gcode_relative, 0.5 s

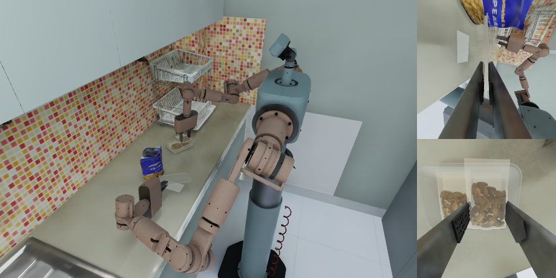R 560 -163 60, 16 -9 -98, -49 -87 0, 49. L 431 295 129, 11 -94 -33, 15 -31 94, 5. Camera -70 995 951, 31 -76 -56, -93 -38 0

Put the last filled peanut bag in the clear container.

T1 G91 G1 X-0.4 Y-0.4 Z-8.9 A0.0 B0.0 C0.0 S43.6
T2 G91 G1 X0.0 Y0.0 Z0.0 A0.0 B0.0 C0.0 S0.0
